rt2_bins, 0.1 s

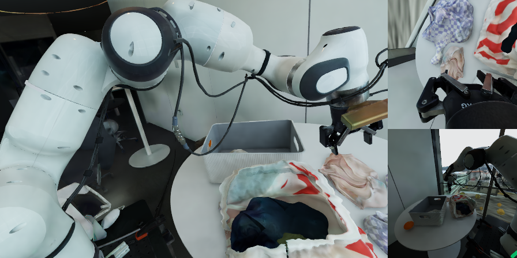R 776 -144 188, 23 -7 -97, -84 49 -23, 88. Camera 188 -392 556, 36 85 -40, 87 -46 -20

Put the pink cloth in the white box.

0 128 127 128 128 128 127 0
